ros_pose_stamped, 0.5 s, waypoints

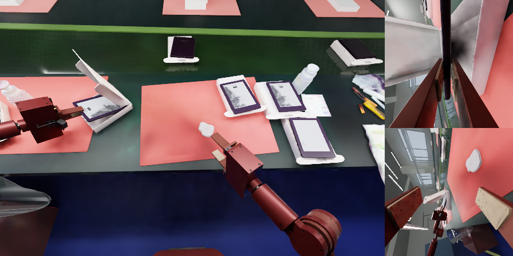R 597 -93 107, 83 48 -28, -24 -14 -96, 74. L 759 376 66, 61 -71 -36, -24 27 -93, 8. Base. Head 0 60. Camera 402 -2 560, 50 -4 -87, -3 -100 3
right_pose: {position: {x: 0.5973, y: -0.0928, z: 0.1073}, orientation: {x: -0.693, y: 0.400, z: -0.300, w: 0.520}}
right_gripper: {position: 0.0740}
left_pose: {position: {x: 0.7588, y: 0.3759, z: 0.0660}, orientation: {x: -0.289, y: 0.773, z: -0.529, w: 0.195}}
left_gripper: {position: 0.0084}
base: {forward: 0.0000, left: 0.0000, turn_left: 0.000}
head: {pan: 0.000, tilt: 1.049}

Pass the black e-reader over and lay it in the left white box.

right_pose: {position: {x: 0.5972, y: -0.0928, z: 0.1075}, orientation: {x: -0.693, y: 0.400, z: -0.300, w: 0.520}}
left_pose: {position: {x: 0.7658, y: 0.3695, z: 0.0679}, orientation: {x: -0.290, y: 0.772, z: -0.532, w: 0.194}}
left_gripper: {position: 0.0234}
head: {pan: 0.000, tilt: 1.048}
